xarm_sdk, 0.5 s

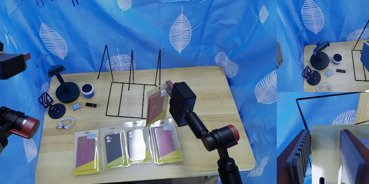R 523 -122 285, 88 34 -32, -35 1 -94, 25. L 465 373 516, 79 0 -61, 0 -100 0, 70. Camera 62 -16 1005, 51 2 -86, 4 -100 0
right.set_servo_cartesian([522.6, -121.5, 284.8, -108.9, 7.4, -71.5])
right.set_gripper_position(304)
left.set_servo_cartesian([465.3, 373.0, 516.3, -179.7, -52.3, -0.3])
left.set_gripper_position(850)

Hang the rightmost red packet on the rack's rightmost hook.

right.set_servo_cartesian([538.9, -123.7, 274.6, -108.8, 7.1, -71.6])
right.set_gripper_position(0)
